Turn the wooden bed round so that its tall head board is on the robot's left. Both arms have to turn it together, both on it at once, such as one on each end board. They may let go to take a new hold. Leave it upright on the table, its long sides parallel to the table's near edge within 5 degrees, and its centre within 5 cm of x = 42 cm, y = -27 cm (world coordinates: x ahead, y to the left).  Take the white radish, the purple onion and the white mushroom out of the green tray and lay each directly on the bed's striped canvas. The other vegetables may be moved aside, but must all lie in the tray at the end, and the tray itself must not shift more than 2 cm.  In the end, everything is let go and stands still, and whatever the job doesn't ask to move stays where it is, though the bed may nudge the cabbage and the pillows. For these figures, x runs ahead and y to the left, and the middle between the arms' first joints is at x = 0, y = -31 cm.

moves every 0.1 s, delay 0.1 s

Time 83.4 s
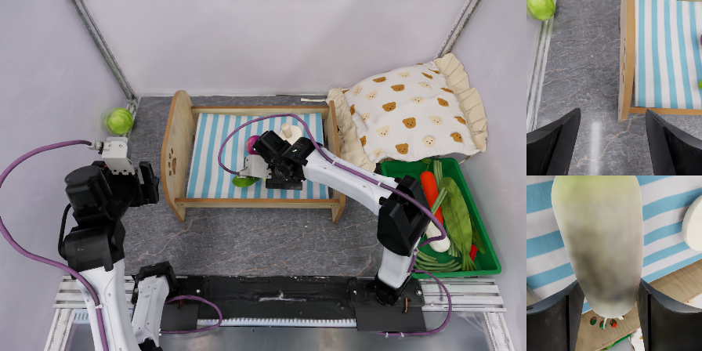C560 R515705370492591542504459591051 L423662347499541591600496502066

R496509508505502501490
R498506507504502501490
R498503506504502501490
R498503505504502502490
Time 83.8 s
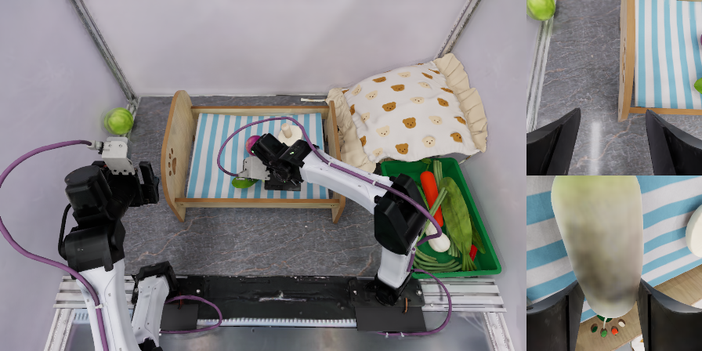C560 R515706371492590542504458591051 L423662347499541591600496502066

R498503505504502502490
R499503505504502502490
R499503505503502501490
R499502504503502501490
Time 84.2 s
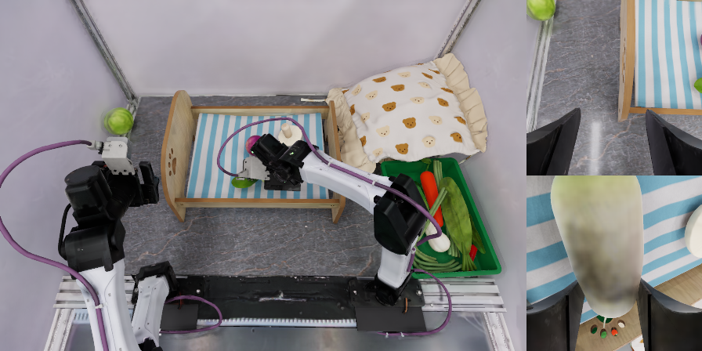C560 R515707371493590544504457590051 L423662347499541591600496502066

R498501504502501502490
R499500502
hold
hold
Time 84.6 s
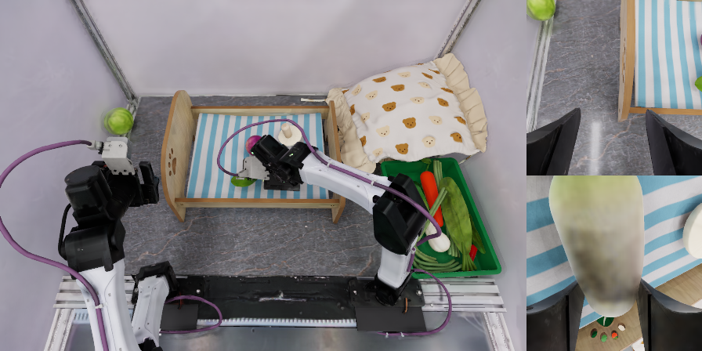C560 R514707372492589546506455589051 L423662347499541591600496502066

hold
R501499499
R502499499
R502499499
R502499499
R501499499
hold
R501499499
hold
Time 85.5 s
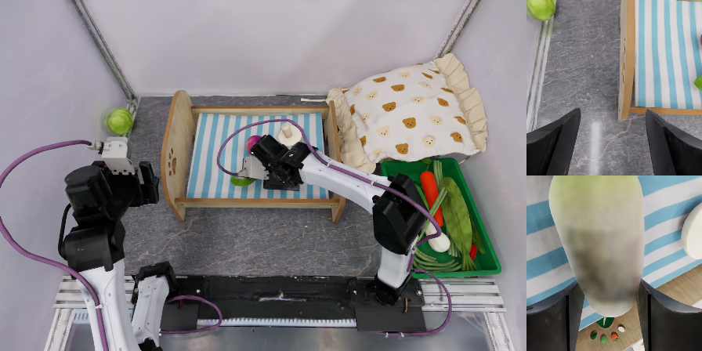C560 R514707372492589546506455589051 L423662347499541591600496502066

hold
hold
hold
R500498499500500500526
R500497499500500500526
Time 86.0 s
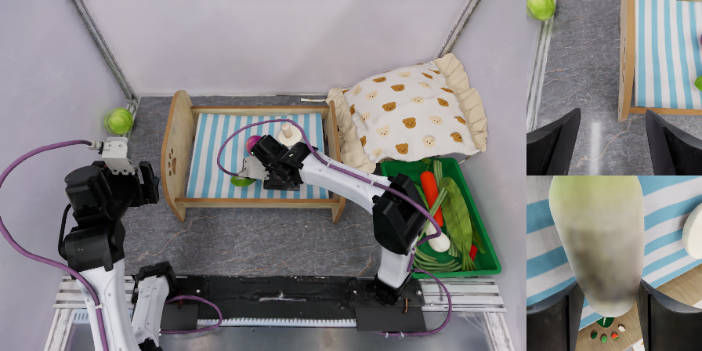C560 R514707372492589546506455589053 L423662347499541591600496502066

R501492497500500500523
R500487496
R500474491
R499462486
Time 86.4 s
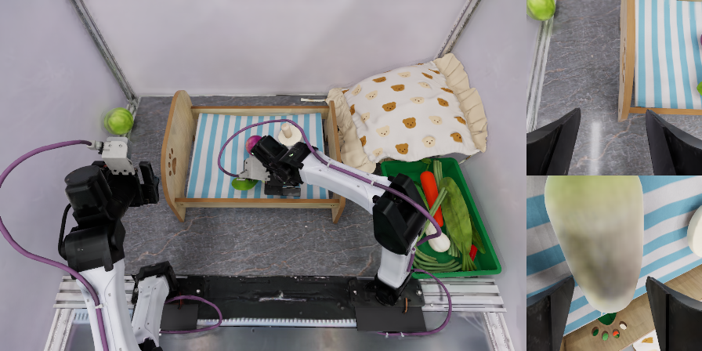C560 R516707371494590543505457590076 L423662347499541591600496502066

R498449478507500506500
R499442472511500509500
R502445470515501511500
R505454472517503512500
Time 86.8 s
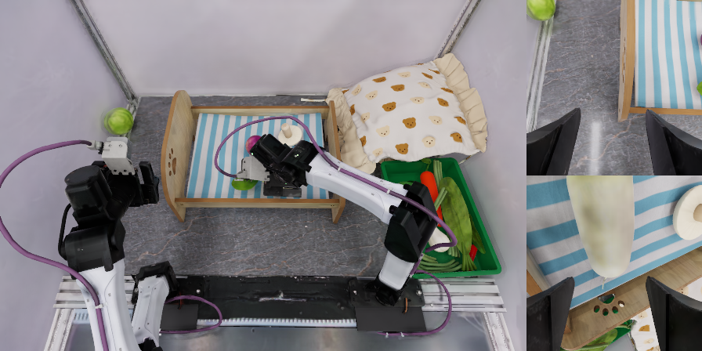C560 R513691364485586549506451587076 L423662347499541591600496502066

R507472479515504508500
R504482487513505507500
R500490498510505505500
R499494503507504504500
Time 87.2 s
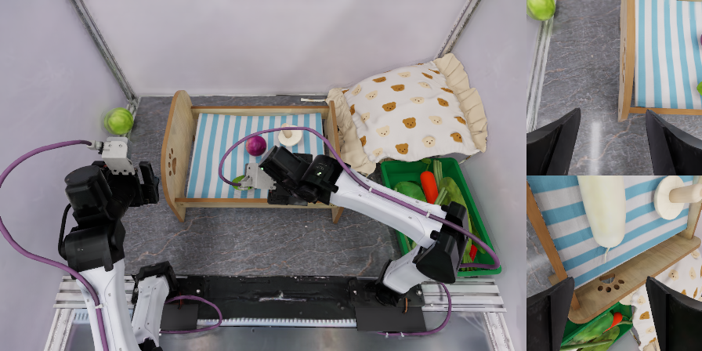C560 R515684356480579558509443582076 L423662347499541591600496502066

R499496505506504503500
R498496504505503502500
R499496504505503502500
R499496504504503502500
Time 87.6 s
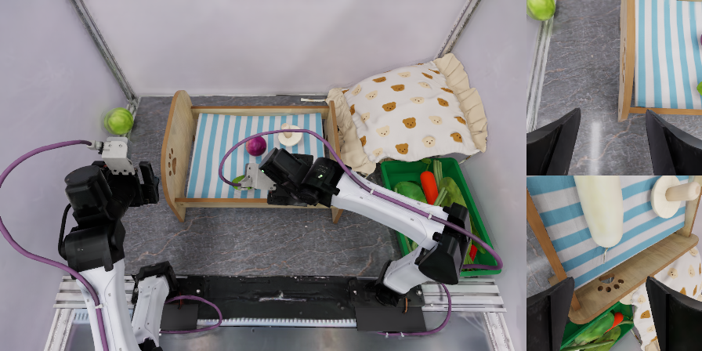C560 R515683356480578559511442581076 L423662347499541591600496502066

R499497503504502502500
R499497502503501501500
R499498500
R499498500
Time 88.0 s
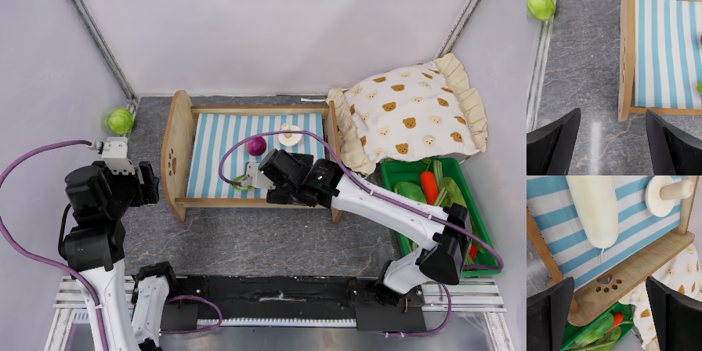C560 R515683357481576562513439578076 L423662347499541591600496502066

hold
hold
hold
hold
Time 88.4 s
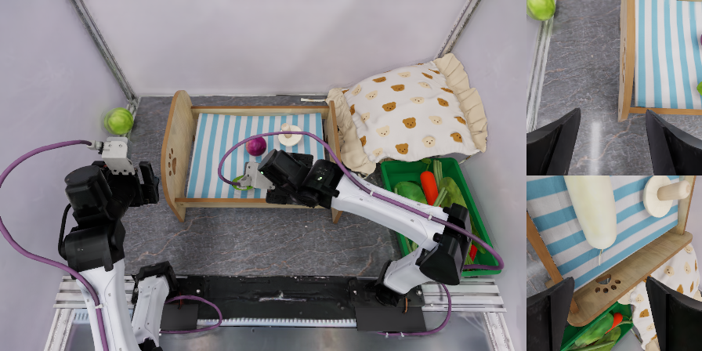C560 R515682357481576563513439578076 L423662347499541591600496502066

hold
hold
hold
hold
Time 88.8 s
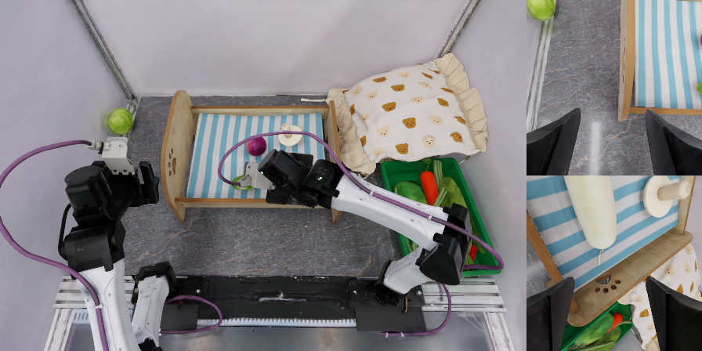C560 R515682357481576563513439578076 L423662347499541591600496502066

hold
hold
hold
hold
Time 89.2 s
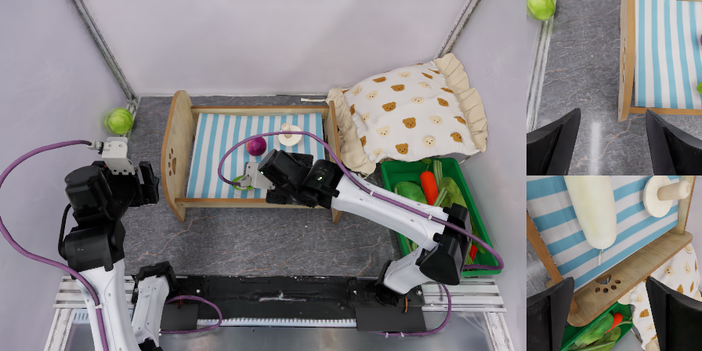C560 R515682357481576563513439578076 L423662347499541591600496502066

hold
hold
hold
hold
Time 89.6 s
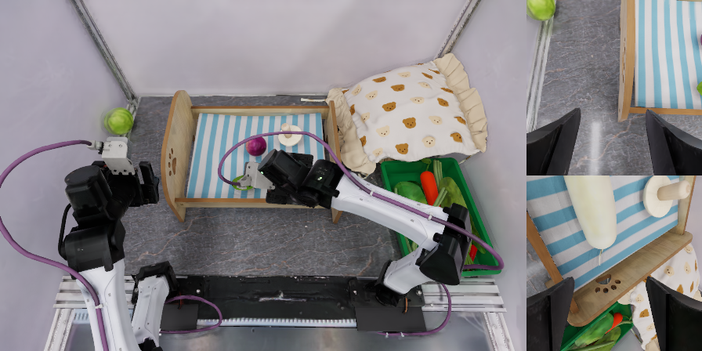C560 R515682357481576563513439578076 L423662347499541591600496502066

done
